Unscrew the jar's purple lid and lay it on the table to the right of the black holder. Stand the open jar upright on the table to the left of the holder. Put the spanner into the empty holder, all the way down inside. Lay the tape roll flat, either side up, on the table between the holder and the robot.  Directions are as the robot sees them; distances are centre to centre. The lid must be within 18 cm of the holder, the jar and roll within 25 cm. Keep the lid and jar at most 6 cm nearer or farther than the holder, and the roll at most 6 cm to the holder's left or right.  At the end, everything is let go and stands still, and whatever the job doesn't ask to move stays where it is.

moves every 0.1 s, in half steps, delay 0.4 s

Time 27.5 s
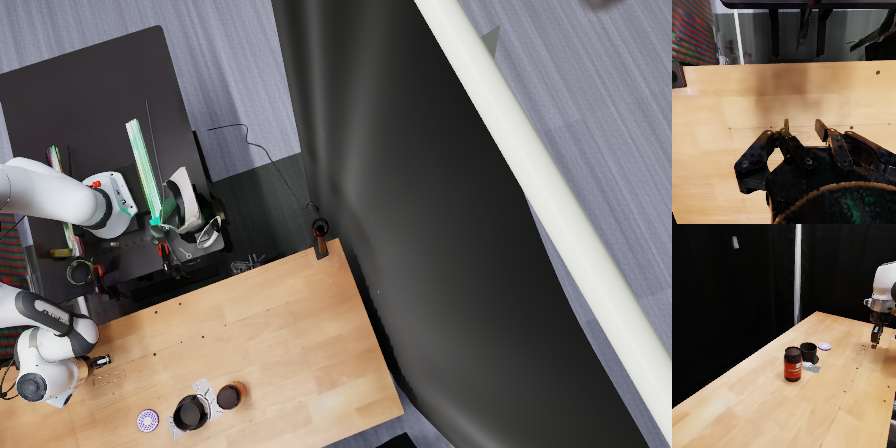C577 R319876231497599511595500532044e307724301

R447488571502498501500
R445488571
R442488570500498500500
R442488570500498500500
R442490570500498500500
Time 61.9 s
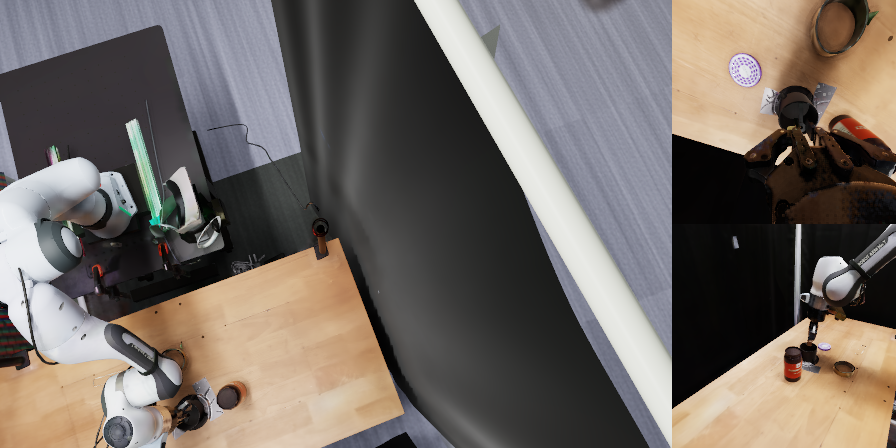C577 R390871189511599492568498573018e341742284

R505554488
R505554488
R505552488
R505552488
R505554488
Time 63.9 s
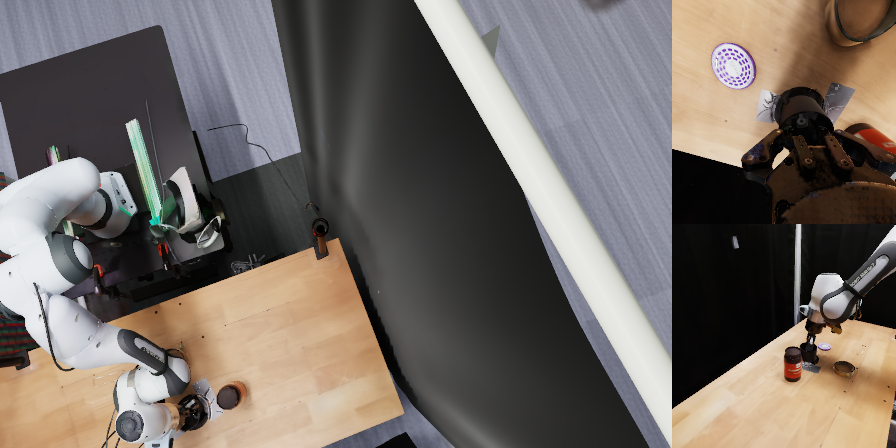C577 R390883187512599489569500573027e343749279

R497498505
R497498505
R497498505
R497498505
R497498505
R497498505
R497498505
R497498505
R497498503
R499498502
R499496502
R499496502
R499462502
R500430500
R497388505
R494360514
R490360524
R483374529505500505500
R482420526505502505500
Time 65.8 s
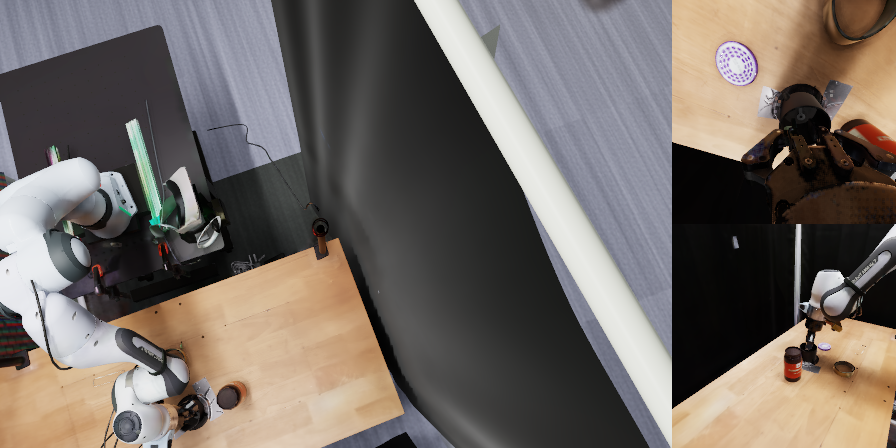C577 R391876186513598488568500573027e342745282

R482462519504502505500
R485494512504502505500
R488510508504502505500
R490512503504502505500
R493508498502502506500
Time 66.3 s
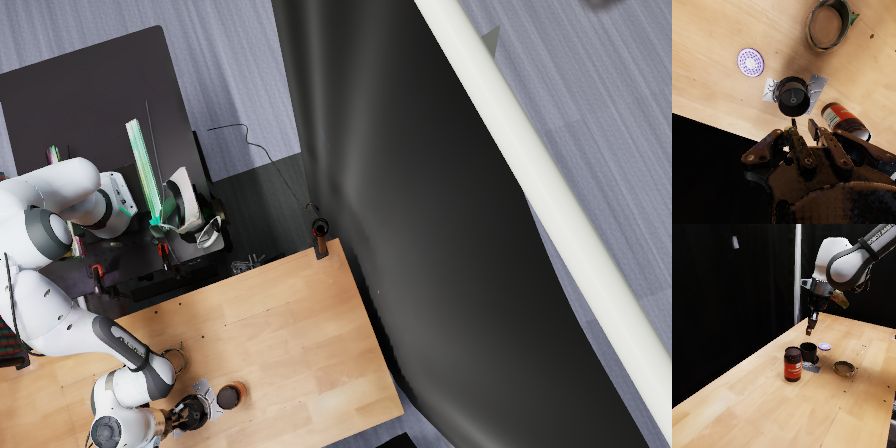C577 R391853189514598488567499574027e338735290

R495504495
R499504496
R503502495
R505502495
R505500495
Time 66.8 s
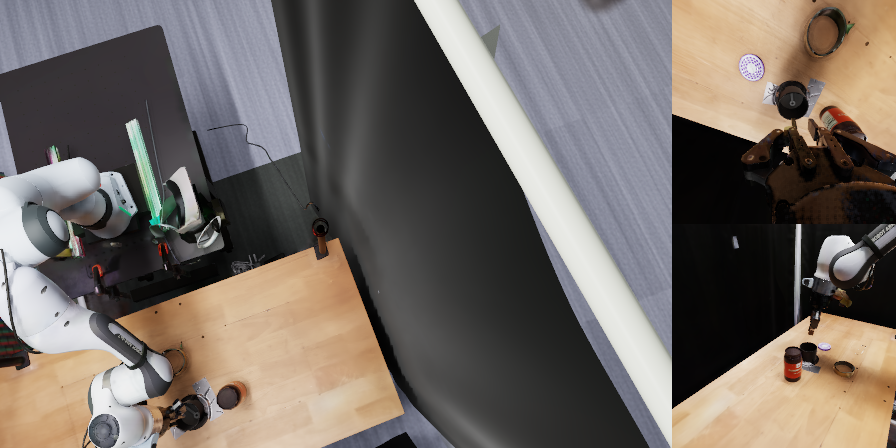C577 R389854190512599489567500574027e337734291

R504500493
R504502493
R503502495
hold
hold
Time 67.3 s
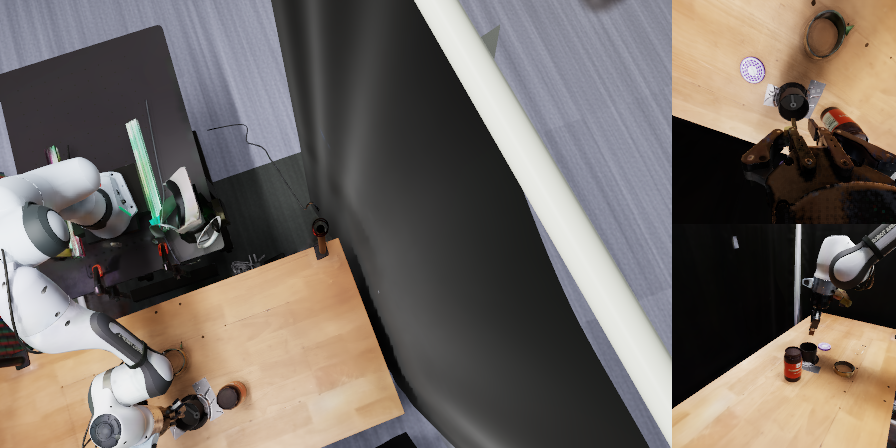C577 R389854190511599489568500573027e337734291

hold
hold
hold
hold
hold
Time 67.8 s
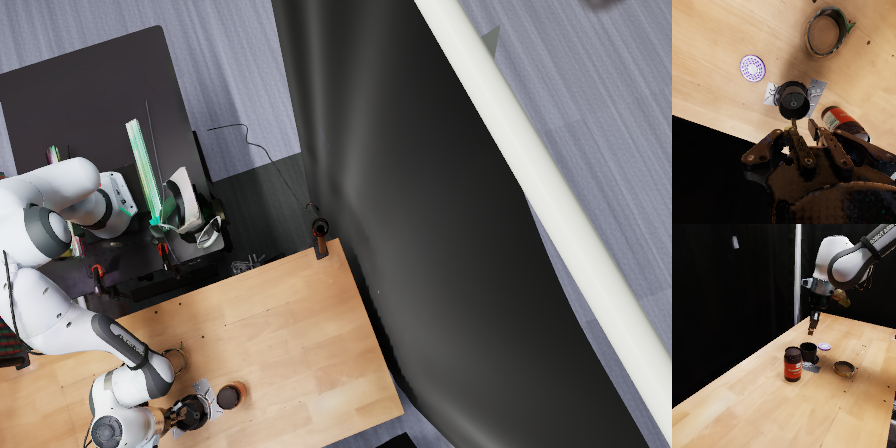C577 R390855189511599489568500573027e338735291

hold
hold
hold
hold
hold
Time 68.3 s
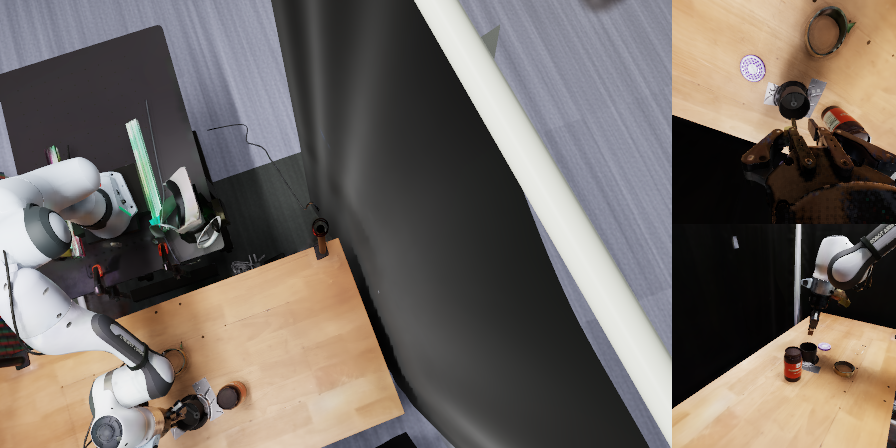C577 R390855189511599489568500573027e338735291

hold
hold
hold
hold
hold
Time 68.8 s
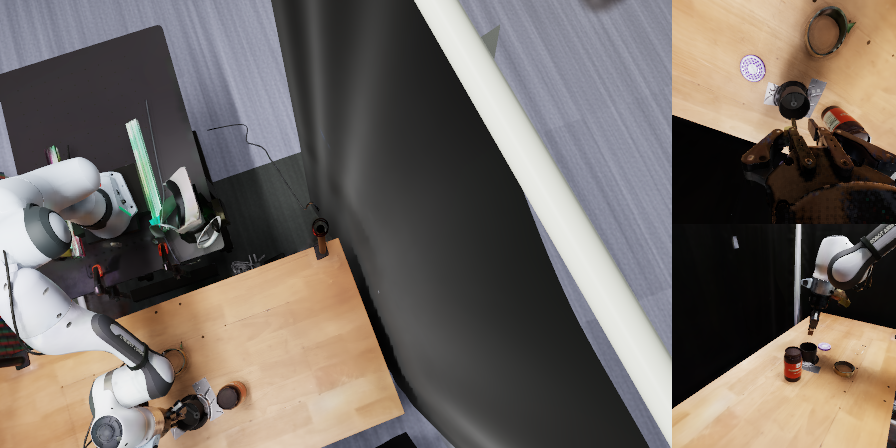C577 R390855189511599489568500573027e338735291

done
